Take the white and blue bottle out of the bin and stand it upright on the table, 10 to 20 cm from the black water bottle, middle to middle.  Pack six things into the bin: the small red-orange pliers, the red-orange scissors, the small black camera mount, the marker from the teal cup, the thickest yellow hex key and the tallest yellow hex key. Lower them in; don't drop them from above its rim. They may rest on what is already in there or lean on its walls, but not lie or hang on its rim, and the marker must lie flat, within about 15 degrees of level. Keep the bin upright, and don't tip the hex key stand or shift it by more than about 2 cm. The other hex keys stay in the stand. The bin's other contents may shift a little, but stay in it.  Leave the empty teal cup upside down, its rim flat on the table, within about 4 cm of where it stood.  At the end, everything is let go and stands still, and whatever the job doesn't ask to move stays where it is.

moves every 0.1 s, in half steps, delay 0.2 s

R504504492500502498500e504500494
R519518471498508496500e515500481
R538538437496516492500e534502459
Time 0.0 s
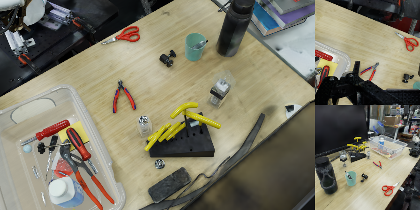C563 R436615363496595531556476579087e375526439

R560564400492528488500e555504432
R573588363489540486500e578512409
R575610329484548487500e598520392
R564626302480554491500e615534382
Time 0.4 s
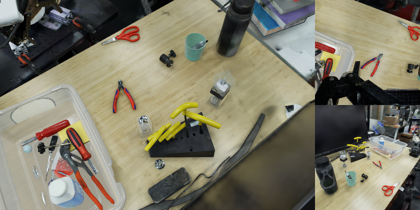C563 R442622352506596527562476574087e380527433

R544634284474558495500e625548377
R521636273470560501500e629560383
R499628274464560505500e630572395
R480612283460556508500e624578409
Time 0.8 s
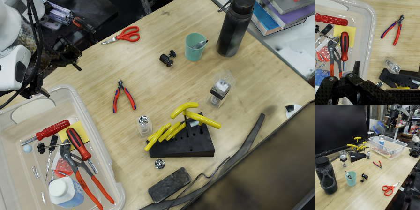C563 R448641323517598511580480557087e394532419

R468592303459550512500e613580422
R463570330461542513500e598576438
R469548365468532511500e580566455
R480528403476522509500e557550470
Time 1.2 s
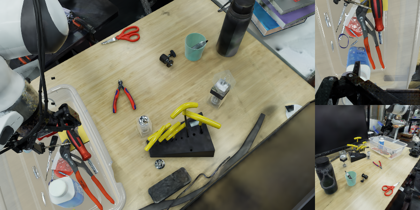C563 R442657293512598487593493536087e409541407

R492512442484514505500e535530483
R501500468492508502500
R505496484496504500500
R504494490
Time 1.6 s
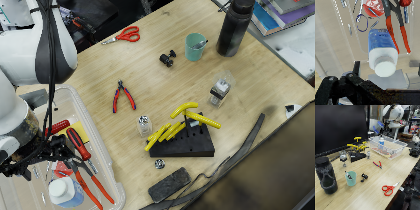C563 R439662283507597477596500529087e416547402

R504496492
R504498494
R504498496
R502500496
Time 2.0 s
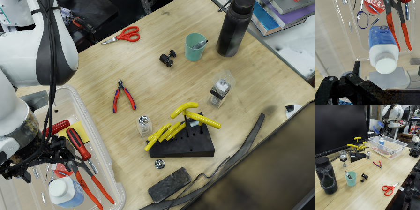C563 R440661282507597476596500529087e416547402

hold
hold
hold
hold
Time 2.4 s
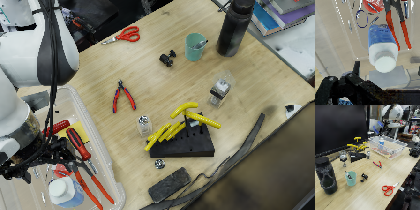C563 R440661281507597476596500528087e417547402

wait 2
R502520494
R504542488500496500500
R507574478
R511598470498492500500
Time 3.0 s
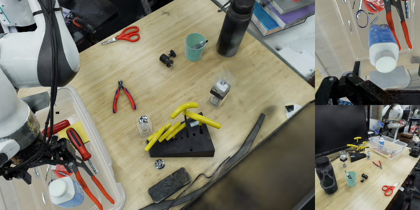C563 R440662281507597476596500527087e418549401

R509596470498492500500
R505584470500492500500
R505562474500494500500
R507546476498494498500
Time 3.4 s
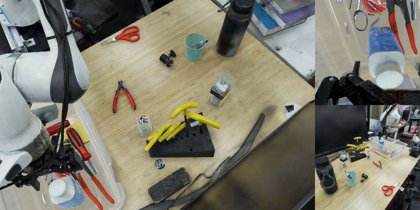C563 R441676279506597476596501528087e421555396

R509524482498494498500
R506512488500494498500
R506504494500494496500
R504500496500494496500
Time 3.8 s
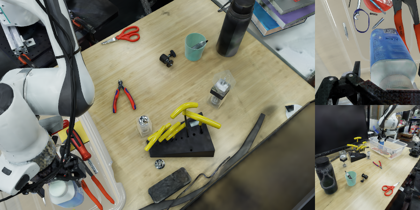C563 R441681276505597475596502528087e423560393

R504500498500494496500
R502500500500494498500
R502500500500494498460
R502500500500496498460
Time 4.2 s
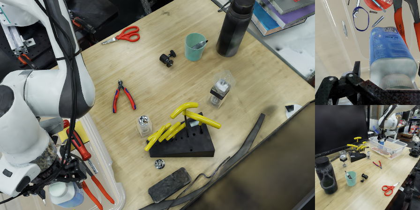C563 R442682276506597475596501529087e423561392

R502498502500498498460
R502496502500500498460
R502496504500500500460
R500496504500500500460
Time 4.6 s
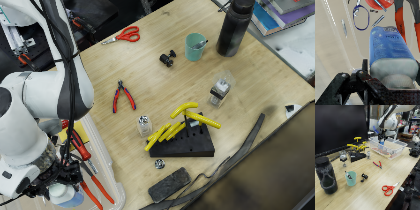C563 R442682275508597475595500530061e422561391

R500496504500500500460
R500496504500500500460
R500496504
R500496504
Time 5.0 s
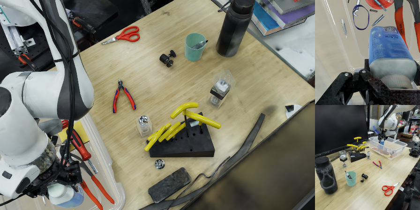C563 R442682275508597475595500530061e422561391

R500496504
R500498504
R500498504
R500498504
R500498504
R500498504
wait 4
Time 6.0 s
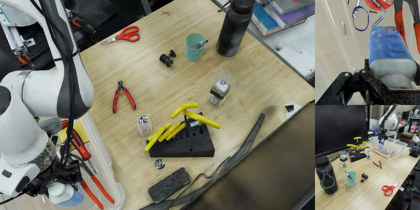C563 R442682276508597475595500530061e422560392

hold
R500474498
R500448498
R504402504500494500490
R508364512502488500490
R523342535504480500490
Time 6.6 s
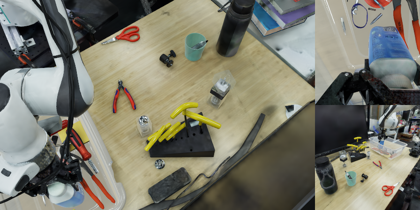C563 R443677275508596474595501532061e421557394

R538334554506476500490
R557344576506472502490
R569356589506470502490
R580374599506470502490
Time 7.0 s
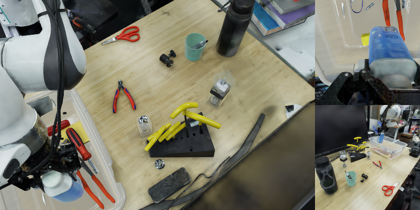C563 R449652279512596475590500544061e416547402

R586386601504470502490
R592402604504472504490
R598410604504472504490
R604424606504472504490
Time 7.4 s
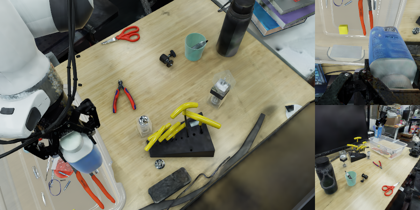C563 R465634294517596478580500560061e409538413

R610432604502472504490
R616446605502470504490
R620454603502470504490
R624464597502470506490
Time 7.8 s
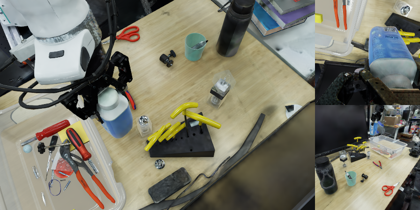C563 R484623312521596482567499574060e406534420

R627470591500470506490
R633480585498470506490
R637488581498468506490
R641500576498466508490
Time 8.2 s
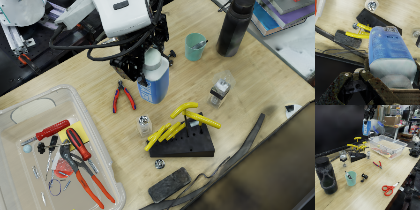C563 R505618330525596487553498585060e407533424

R645512570498466508490
R654524566498466508490
R658532566500466506490
R662542566500464506490
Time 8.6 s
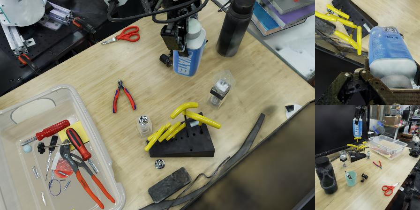C563 R525617347527596491535499594060e414536425

R664550566500464506490
R664560562500462506490
R664570562500460506490
R656594554500458504490
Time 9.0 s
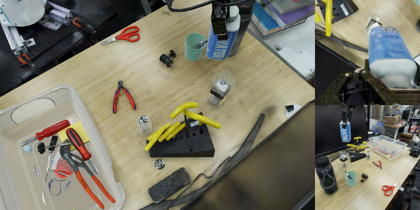C563 R546622361527596496516500599060e427544425

R648614550500456504490
R621648531500456504490
R596672514500458504490
R564688494502462504490
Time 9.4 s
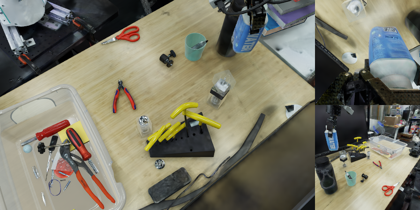C563 R566635373527596501492501600060e440558423

R545694484502468502490
R533676477502478498490
R525658479502486498490
R521624485502492498490
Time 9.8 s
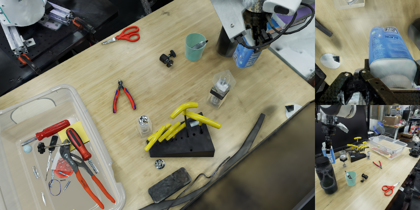C563 R572661375523597506474500597060e449573420

R520596489
R518574489
R516562489
R514548489
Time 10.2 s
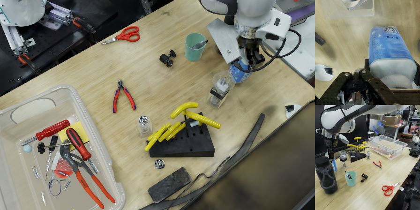C563 R573676374523597507470500595060e452581418

R512536488
R510528490
R510526490
R510526490
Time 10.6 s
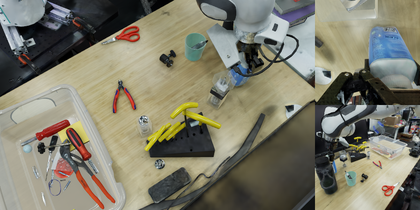C563 R573679374523597507470501595060e453584417

R508526490
R506524490502502498527
R506516492502502498527
R506506496500500498527
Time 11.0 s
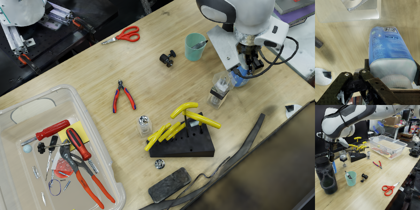C563 R573682373524597508471500596060e453586417

R506498500500500498521
R500500504500500500512
R496506504
R494508504
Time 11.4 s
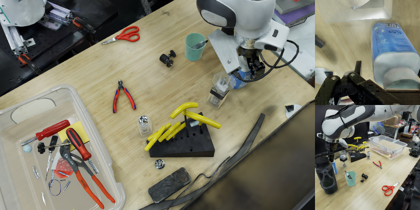C563 R575681373525596508471500596087e453588416

R494508502
R494504502
R494502502
R496500502
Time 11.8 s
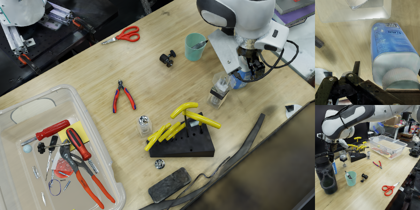C563 R575682373525596508471500596087e453588416

R496500502
R496500502
R496500502
R496498502
R496498500
R498498500
R498496500
R498496500
R498468500
R498442500
R494416502500506500500
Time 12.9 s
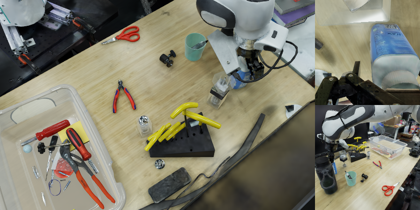C563 R575682373525597508471500596087e453587416

R486404501500514502500
R446402510502530502500
R440432512502528504500
R409432520502540502500
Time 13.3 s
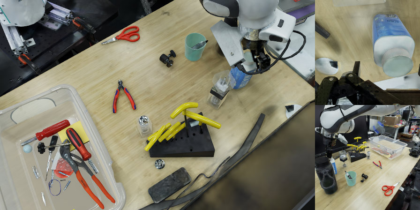C563 R576670372528596506475501597087e451579418

R378448543502546500460
R390466542502538500460
R359476567504540502460
R350506592504548500464
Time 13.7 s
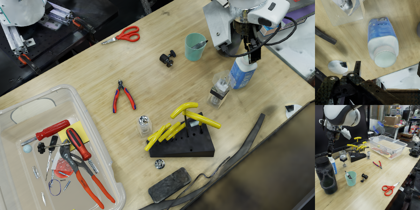C563 R566660375530595500493502600075e444563425

R347520618502556498473
R369540631500564494483
R391552630500572494492
R428546589498564494500
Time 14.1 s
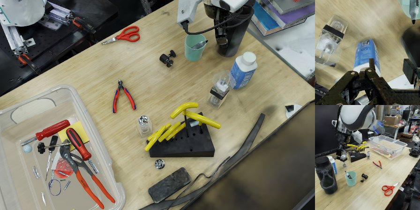C563 R548663389530595494519500598039e435549435

R462536547496554494500
R490514508496534496500
R507498484496520496500
R517490477496510498500
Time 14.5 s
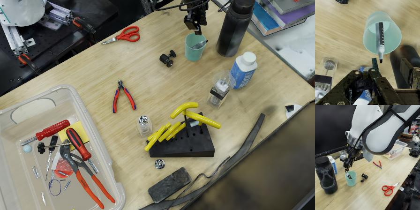C563 R537672404529595486546499589040e431545445

R519490479496506498500
R521490487
R522492493
R522492495
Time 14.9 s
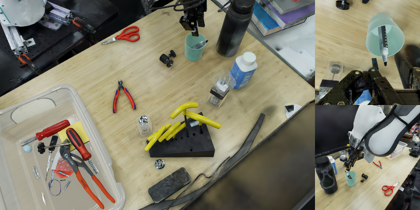C563 R536671401529594484550499587040e430545446

R520494495
R514500495
R508504496
R502506498
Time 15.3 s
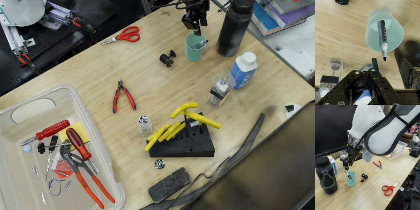C563 R539670401530594483550499586040e431545446

R500504500
hold
hold
R496498502
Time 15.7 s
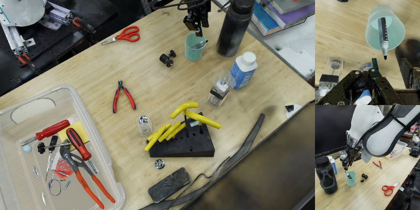C563 R539671400530594482550500586040e432546447

R496498502
R496498502
R496498502
R496498504
R498498502
R502516502500492500500
R504536500500486500500
R510552496500484500500
R516562491500488498500
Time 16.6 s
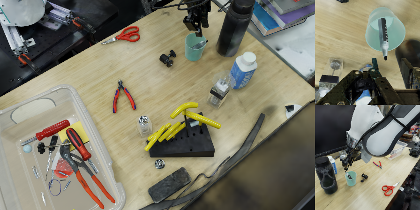C563 R539672401529594483549501587040e433547446

R525560485500492496500
R529556485498494494500
R526538489498496494500
R522524493498496494500
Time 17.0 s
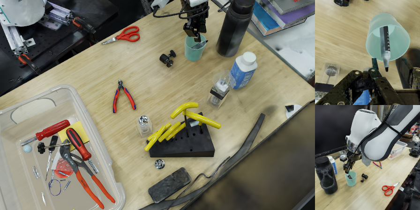C563 R539679400528595485545501589040e436549444

R518512495500496494500
R514508497500496494500
R512506494500496494500
R510506494500496494500
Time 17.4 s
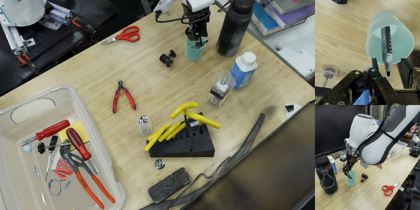C563 R541682400528595485545501589040e438552444

R508506496500498496460
R506506496500498498460
R504504498498500498462
R502502500500500498472
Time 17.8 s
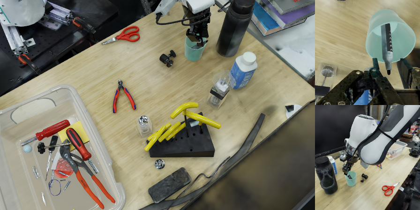C563 R541682399530594485544500590028e438552443

R500500502500500500481
R500500502500500500489
R498500502500500500489
R498500502500500500489
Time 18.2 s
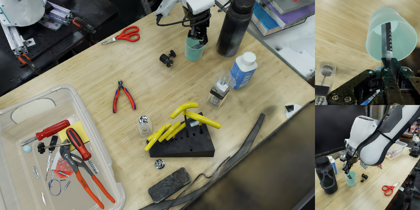C563 R542682399531594485544500590010e439552443

R498474502
R498450502
R498410502
R492378502
R484382503504502510490
R476400505509504516490
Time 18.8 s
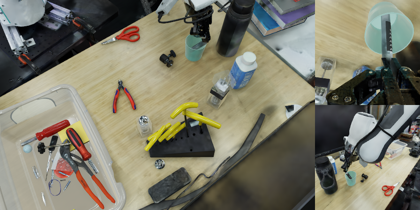C563 R544675398533593484543500590010e436550443

R453418482517508533490
R434428457522512547490
R409434416522514551490
R392436386522514551490
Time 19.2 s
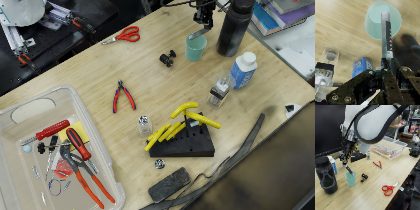C563 R541662398521597492543498590010e430545442

R377448369518512545490
R371458365517508539490
R371470365513504533490
R371478369511504528490
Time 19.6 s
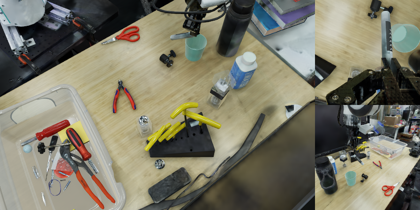C563 R525654380500600503549498587010e429544435

R373484369507502526490
R373486369505502524490
R375488367503502522490
R375486365503502520490
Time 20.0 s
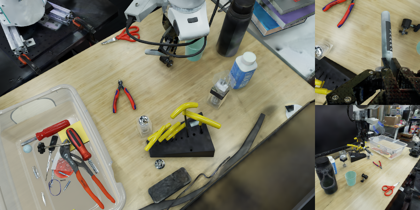C563 R507652360490599510551497586010e427544427

R375484365503502518490
R375482363503502518490
R375484363501502516490
R377486361501500516490
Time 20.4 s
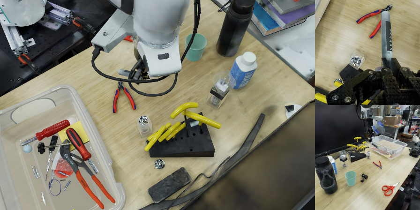C563 R489651339485598513552497586010e427546419

R379494363501500514490
R379502361501500514490
R381518363499502514490
R385530363500502512490
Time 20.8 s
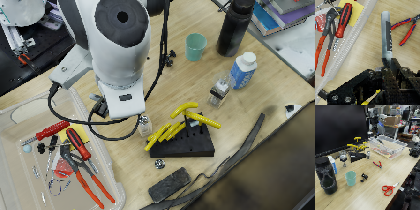C563 R471650318482597514552497586010e426550409

R391550370502502512490
R399564374502502510490
R407580378502502508490
R412592383502500508490
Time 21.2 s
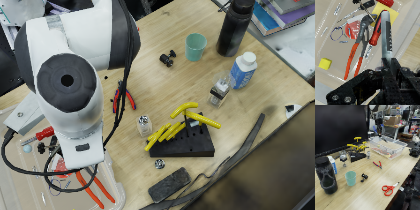C563 R453657298480597513552499585010e426559397

R420604385502500506490
R424610387
R440606404
R455598418
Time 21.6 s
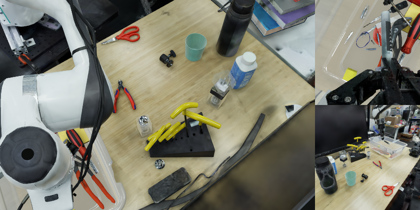C563 R439672282478596515552498585010e424573384

R478578445
R497562464
R507546478
R511536484
